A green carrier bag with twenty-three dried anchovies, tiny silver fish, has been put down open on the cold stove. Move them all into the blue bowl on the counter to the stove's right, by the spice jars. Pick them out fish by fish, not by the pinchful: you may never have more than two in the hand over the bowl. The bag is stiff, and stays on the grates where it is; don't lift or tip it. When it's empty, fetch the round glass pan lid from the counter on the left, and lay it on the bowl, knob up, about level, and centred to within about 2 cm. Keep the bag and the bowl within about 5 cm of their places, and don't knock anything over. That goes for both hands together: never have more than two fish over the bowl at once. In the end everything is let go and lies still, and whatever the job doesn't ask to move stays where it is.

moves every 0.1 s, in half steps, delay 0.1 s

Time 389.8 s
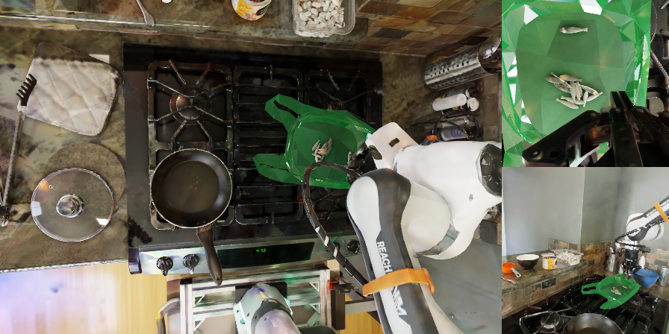C578 R593655247500600499480499402004e553541145

hold
hold
hold
hold
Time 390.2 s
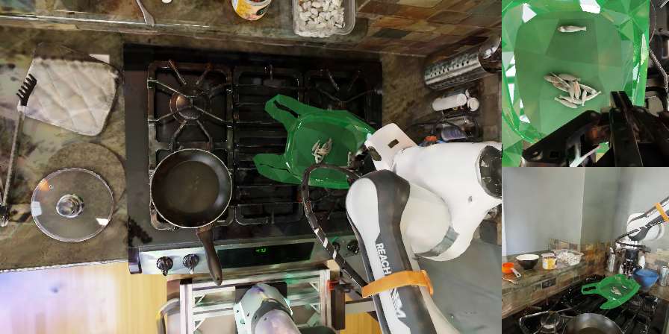C578 R593655247500600499480499402004e553541145

hold
hold
hold
R514498500500508500496
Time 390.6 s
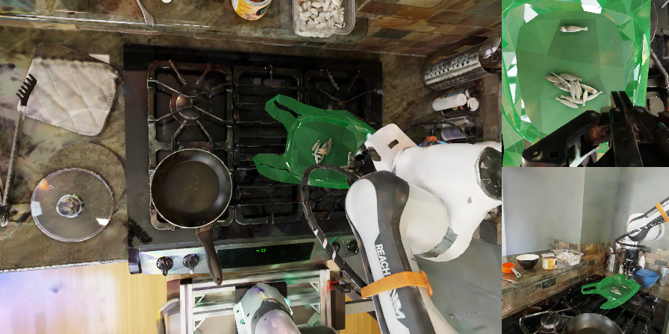C578 R593655247500600500480500402004e553541144

R531498499500518500496
R557494498500526500496
R578492498498530501496
R595492499497532499496
R605492502497532499496
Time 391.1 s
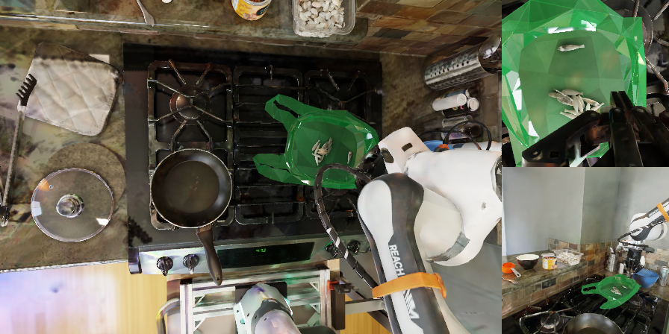C578 R600654245500600501470501405004e554541145

R606498504496532501496
R607500505493532500496
R609504504493532500496
R608504503493532500496
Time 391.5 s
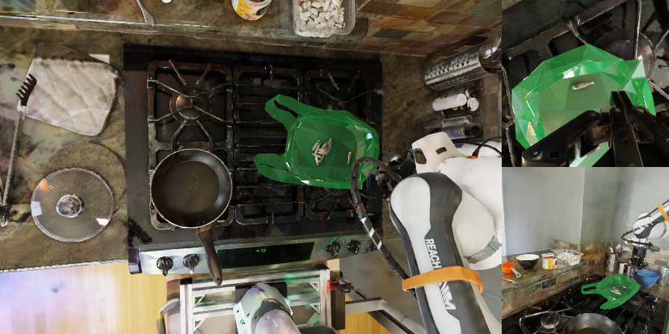C578 R614652245500600503456503410004e558541147

R609504501491532501496
R610504499491532501496
R610504499491532501496
R610504499491532501496
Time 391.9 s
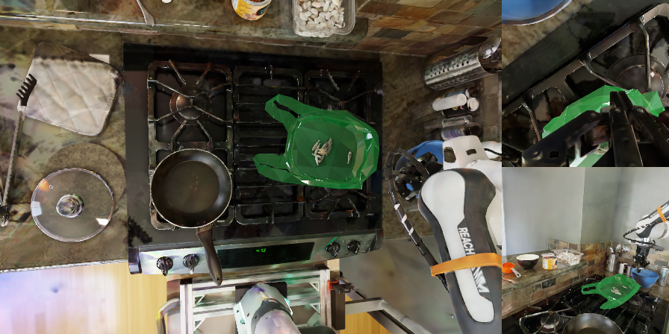C578 R629652244501600504443504418004e563542152

R608504500489532502496
R608504500489532502496
R608504500491532504496
R611506500491532504496
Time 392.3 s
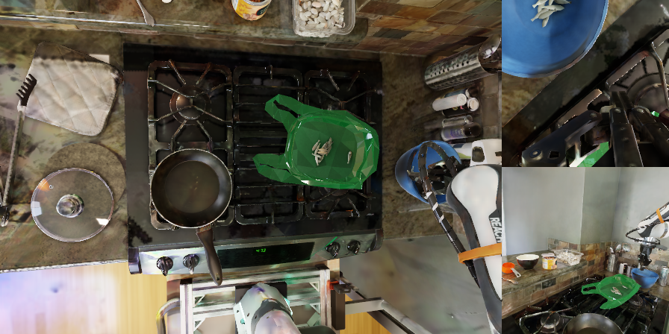C578 R644652243501600503431503428004e568544156

R610508499492534503496
R609512501493534504496
R605522502493534504496
R602530504494532506496
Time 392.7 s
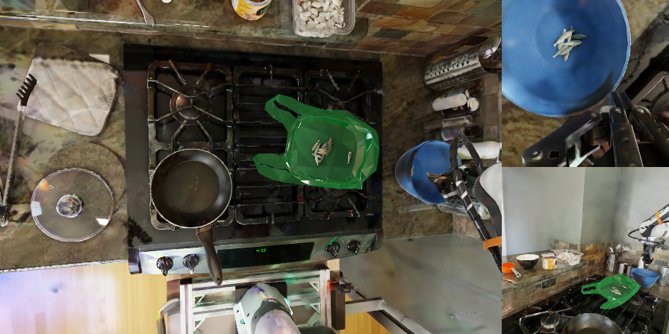C578 R659652241502600503421503439004e575547161

R594548504494532506496
R589562503494532506496
R574580503494524506496
R564590505493516504496
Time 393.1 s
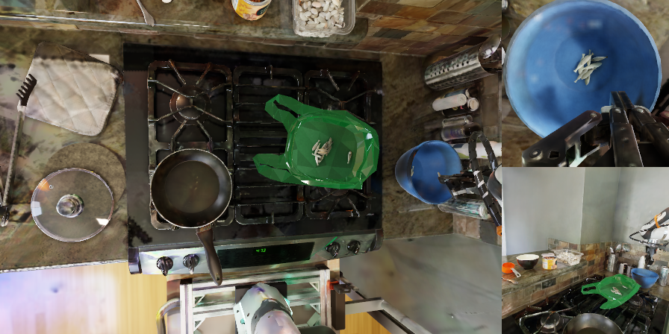C578 R671657240502600502413502451004e582552167

R548600511495510503496
R538600513497506502496
R528578513
R521568510
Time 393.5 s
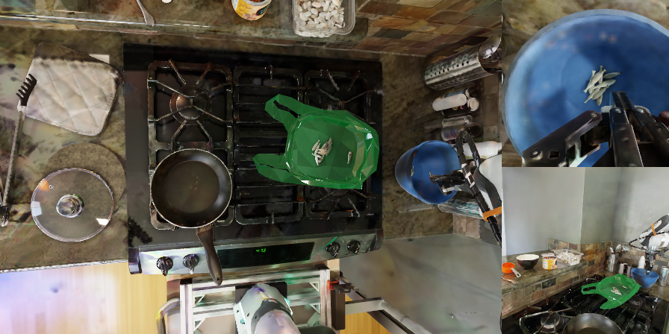C578 R676670240501600500411500455004e588557172

R518558509
R516552509
R514550507
R512542507
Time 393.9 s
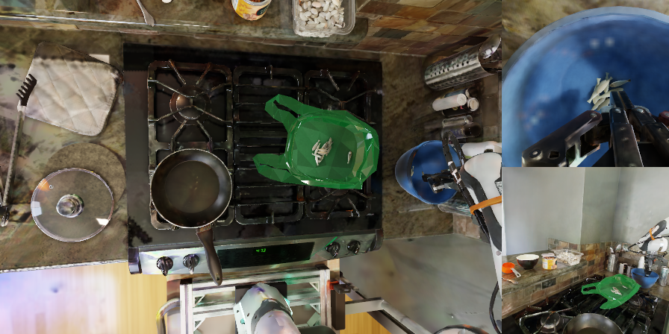C578 R677677240501600500411501455004e591560175

R510538508
R509534506
R509534506
R509534506
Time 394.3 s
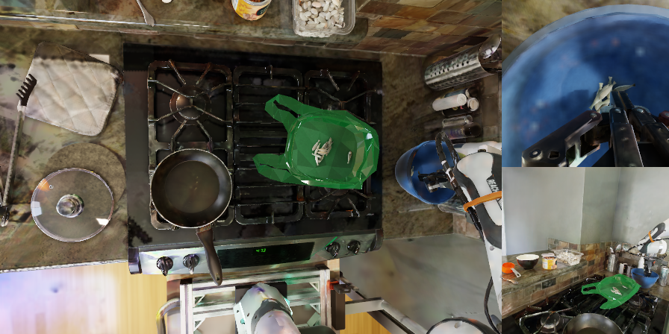C578 R678681240501600499411501455004e592562176

R507534507
R506532506
R506526506
R506522506
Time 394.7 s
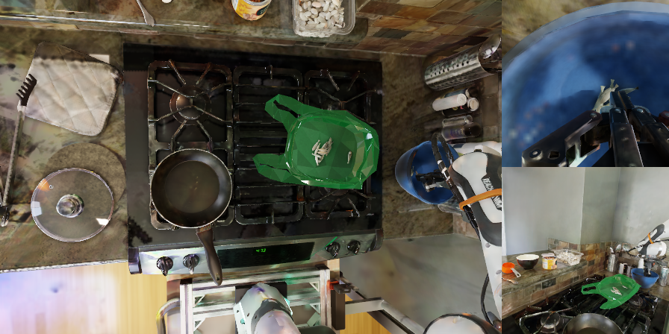C578 R678684240501600499411501455004e592563177

R506518506501502502516
R506516506501502502516
R506516506499502503515
R505516504499502503506
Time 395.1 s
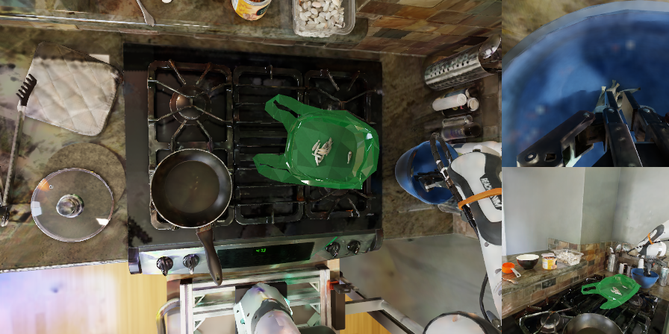C578 R678684241501600500411501455016e593563177

R505514504
R507510503
R507504503
R505500504
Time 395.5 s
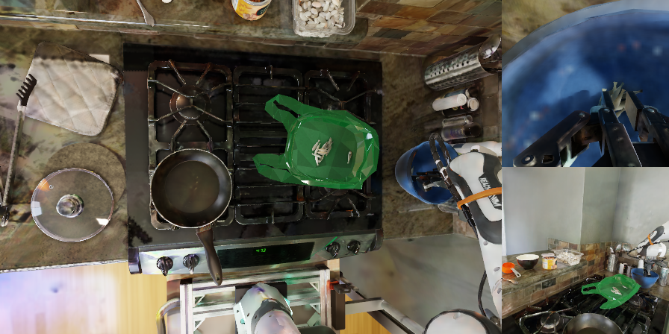C578 R678687241500600500410500456020e594564177

hold
hold
R498498497
R497498495
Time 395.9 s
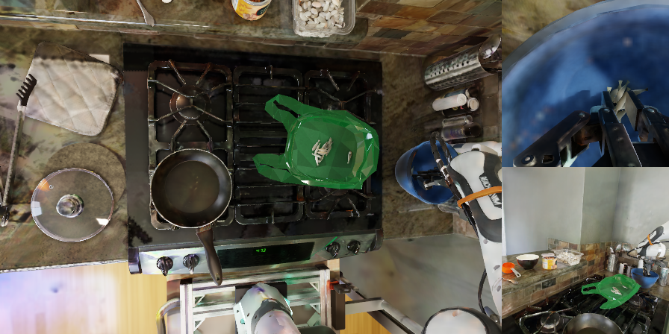C578 R679687242500600500410500456020e595565178

R497498495
R497498495
R497498495
R497498495
R498498497
R499498496
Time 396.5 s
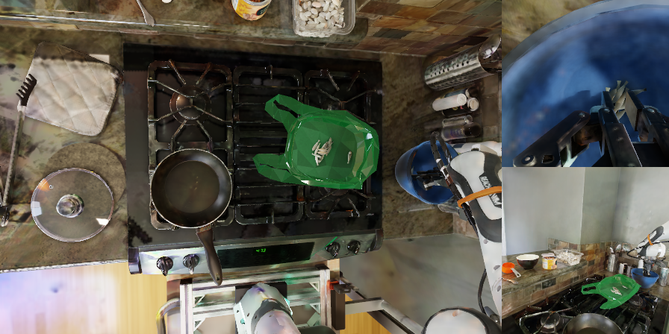C578 R679687242500600500410500456020e595565178

hold
hold
hold
hold
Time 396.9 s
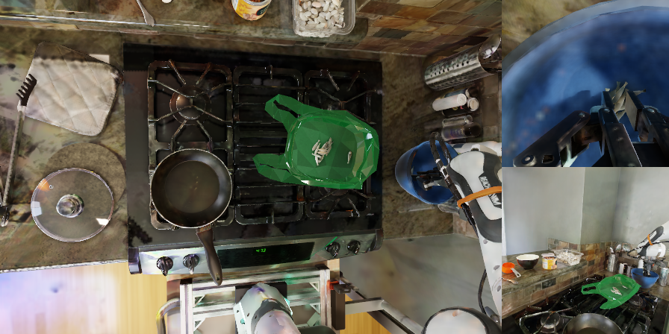C578 R679687241500600499410500456020e595565178

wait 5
R499482498
R497468499
R498430501
R498396501
R489374502
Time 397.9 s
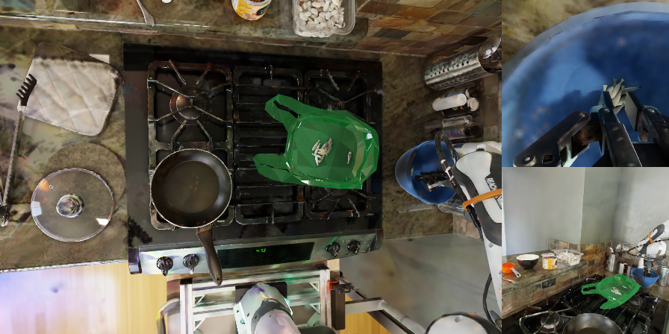C578 R679681241500600499410499456020e593563176

R481364503
R463382506500502500500
R451402509500504500500
R434430513
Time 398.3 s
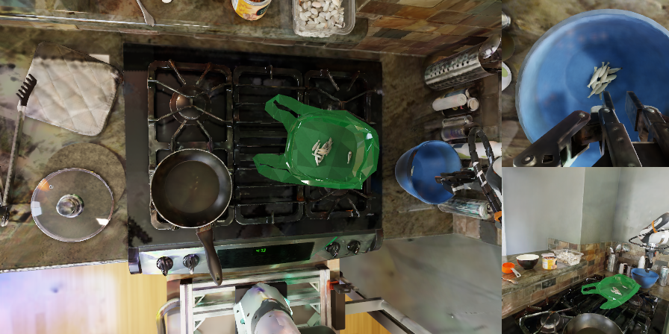C578 R676661241500600499410500457020e587556171

R421452515500504500500
R405474513
R397486511501504502500
R393496509
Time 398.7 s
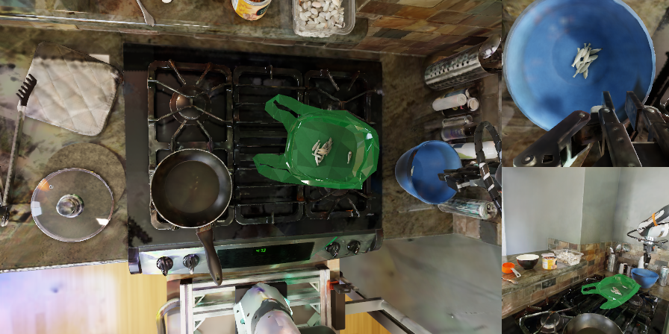C578 R666652244500600499409499459020e581552167

R393500509502504499500
R395504508
R396506510503504498500
R398506513505504497500
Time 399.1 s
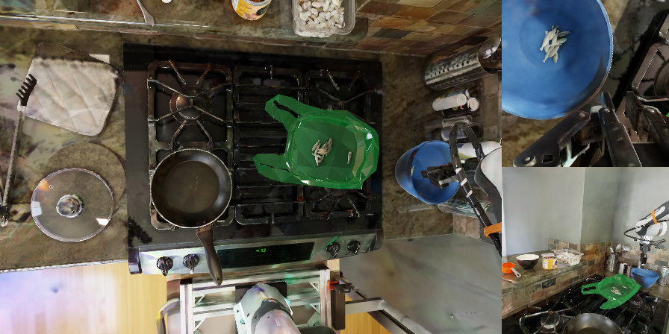C578 R651652246498600497408497461020e574548164

R401508513505504497500
R401508513504504495500
R402508515506504494500
R402506515507504496500
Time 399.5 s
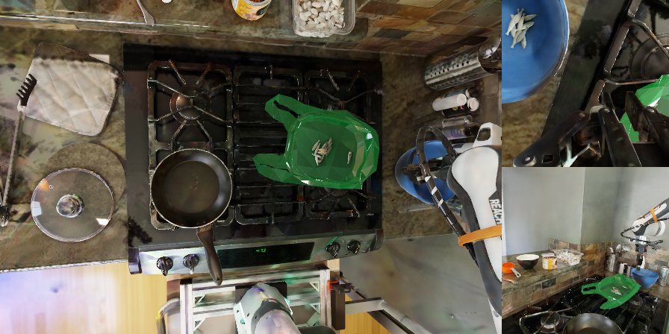C578 R636652248498600497407497463020e569545160

R402506515507502496500
R404504514507502496500
R405506516507504496500
R405506516505504497500
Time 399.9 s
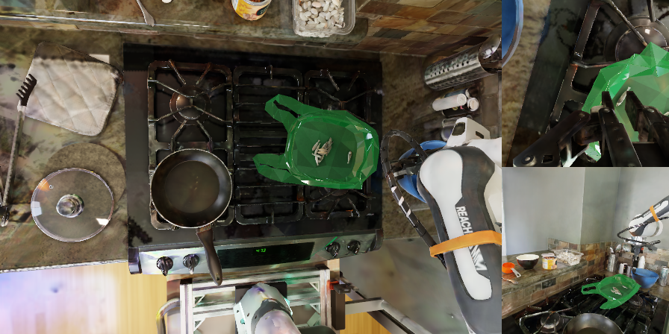C578 R621652250498600497406497465020e563543156

R405508516505504497500
R406510517505504497500
R404514518507504496500
R409520518508504497500
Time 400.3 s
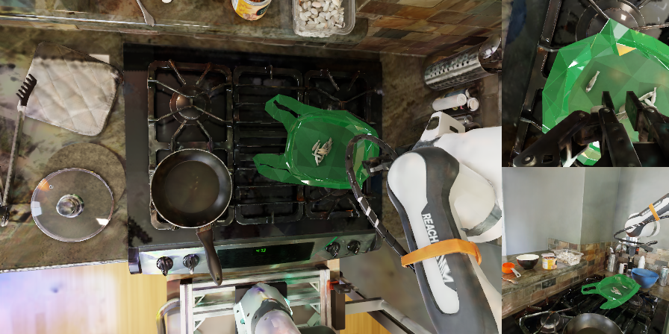C578 R607653252499600497406498467020e559542153

R417524517508504497500
R434522513506502498500
R447522511506502498500
R457522512507502500500
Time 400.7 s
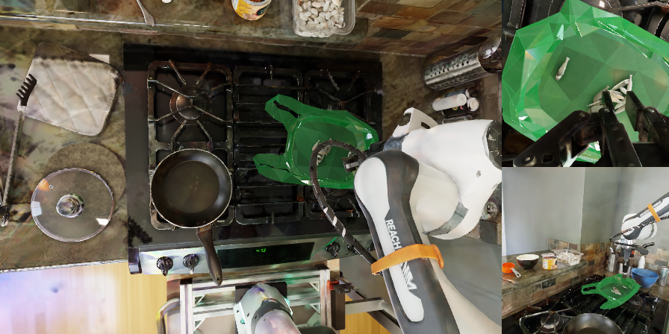C578 R595655253500600497405499469020e557542152

R465522512507502500500
R467520512507502500500
R470516513507502500500
R473514513507502500500
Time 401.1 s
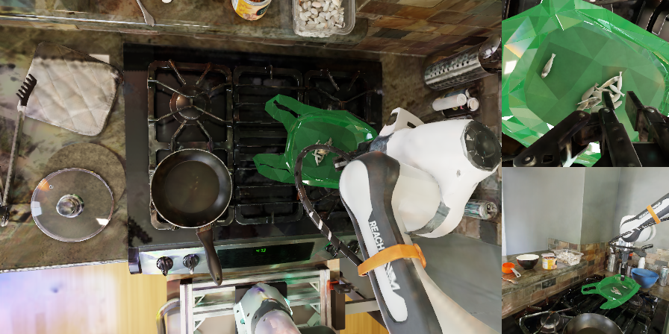C578 R590658253500600497405499470020e556542152

R476514514507502500500
R477514513506502501500
R477516513506500501500
R480514513506500501500
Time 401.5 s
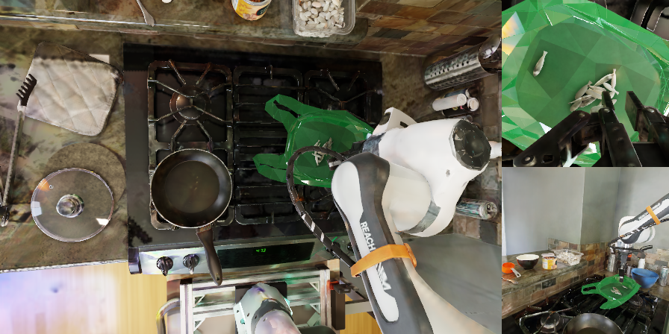C578 R588659254500600497405499470020e556542152

R484512513507500500500
R489512512507500500500
R492510513506500501500
R492508513506500501500
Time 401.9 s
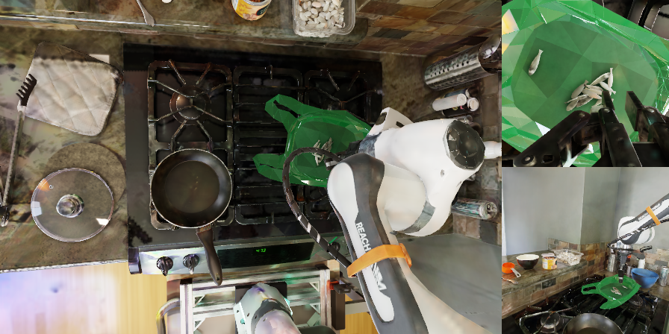C578 R586660254500600497405499470020e556542152

R492508513506500501500
R492508510
R493506507
R494504506
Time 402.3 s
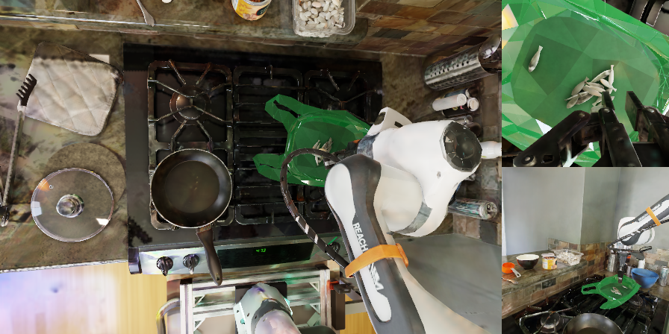C578 R586660255501600499405500470020e556542152

R496502505
R498502504
hold
hold
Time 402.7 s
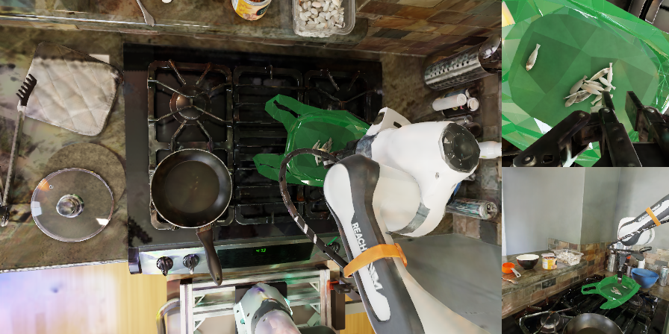C578 R585660255500600499404500471020e556542152

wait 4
R505502489
R507506478
R512524461500496500500
R515540444
R515558447
R512562453502496499500
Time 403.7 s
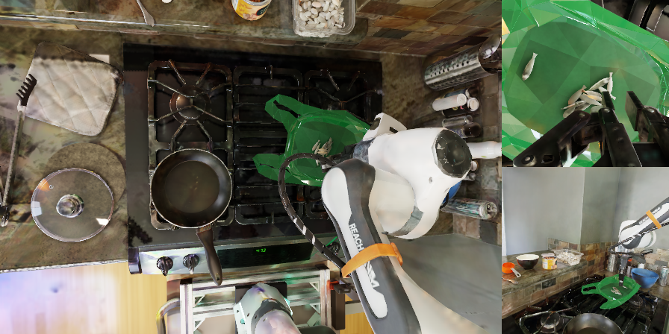C578 R586665252500600499405499470020e556542152

R509548467
R508544480
R508540487
R509532492
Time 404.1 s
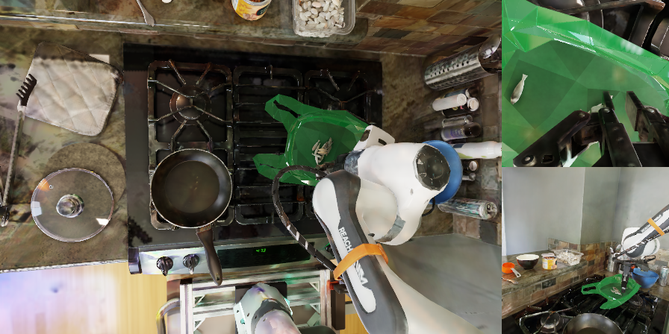C578 R586673248500600500405500470020e557542153

R509522492
R511510491
R511504491
R511500491
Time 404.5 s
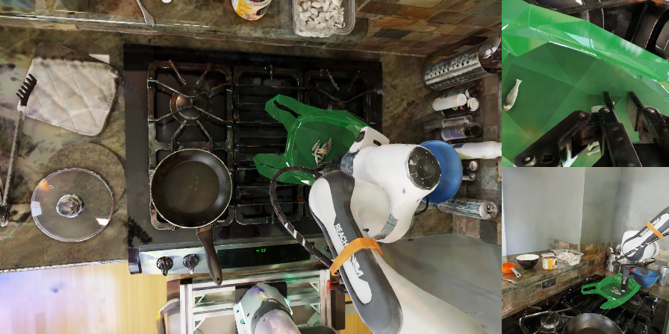C578 R586676248500600500405499470020e557542155

R509504492
R507506493
R504508495
R502508496
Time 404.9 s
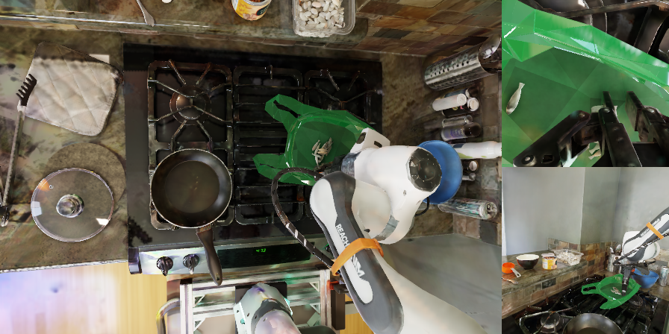C578 R587676247500600500405500469020e558542155

R503508498
R503508498
R501506504
R499504510
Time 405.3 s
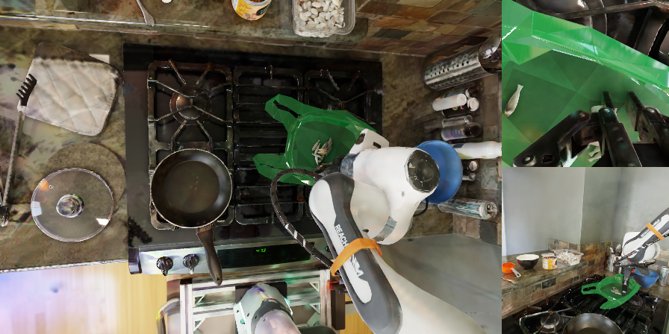C578 R587677247500600500405500469020e558543155

R497504514
R496502519
R494502523
R493500526
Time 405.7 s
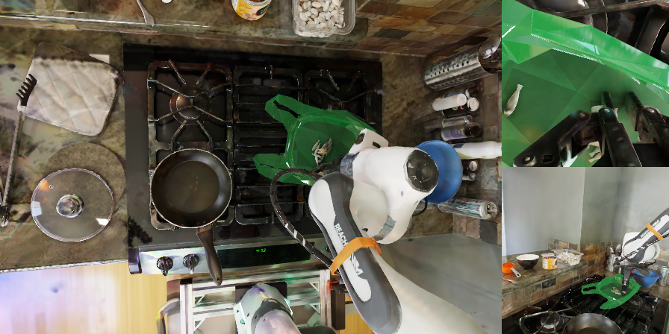C578 R587678248500600500405500469020e558543156

R494500523
R494502521
R496502515
R494502513
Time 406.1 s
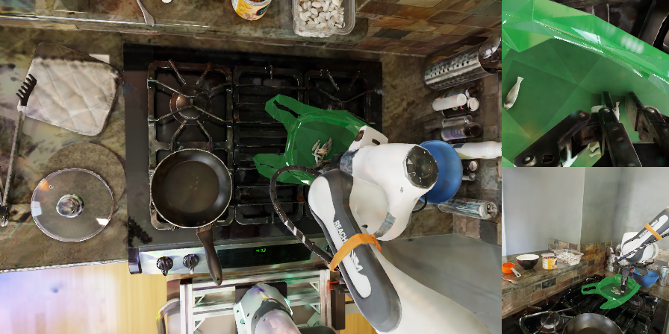C578 R587678249500600501405500468020e558543157

R496500512
R496500512
R497500509
R497500507
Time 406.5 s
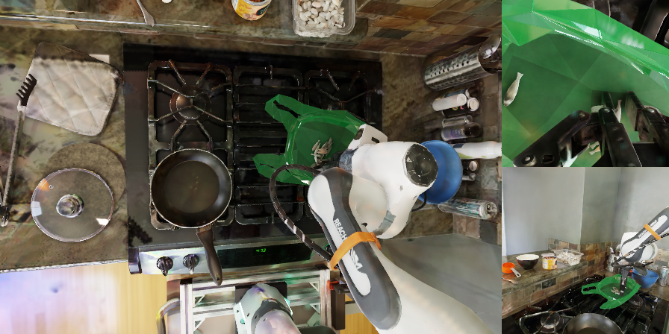C578 R586678250500600501405500468020e558543158

hold
hold
R499500496
R500500493
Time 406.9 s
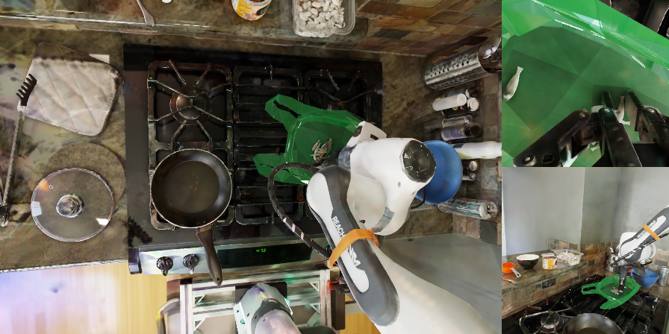C578 R586678251500600500405501468020e559543159

R500500493
R499500496
R499500496
R499500496
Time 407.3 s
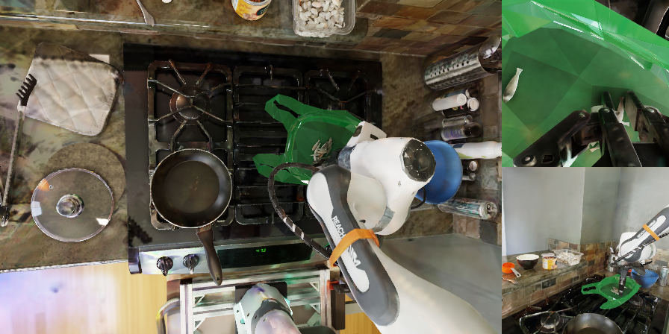C578 R586678251500600500405500469020e559543159

hold
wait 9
R501500497500500500480
R501500497500500500480
R502500499500500500483
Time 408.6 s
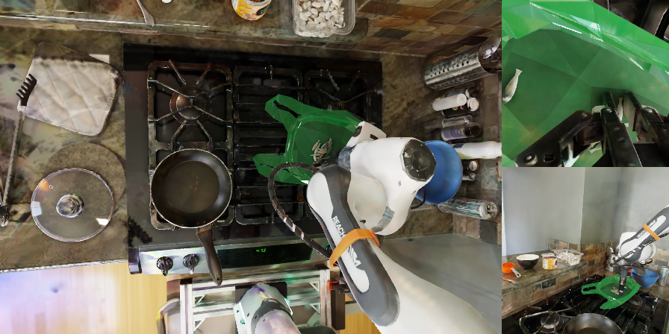C578 R586678251500600499405500468012e559543159

R501500502502500499493
R501498502503500501495
hold
hold
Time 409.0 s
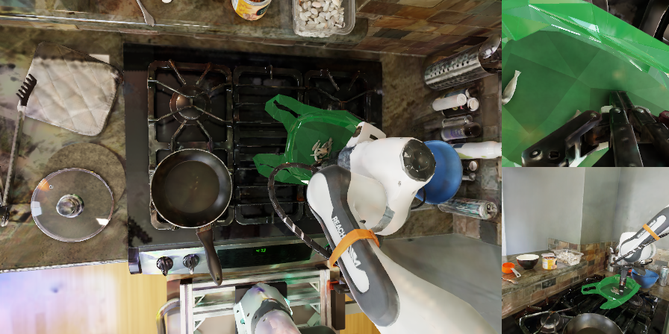C578 R586678250500600499405500469004e559543158

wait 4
R501490502
R499480503
R499458503
R499436503
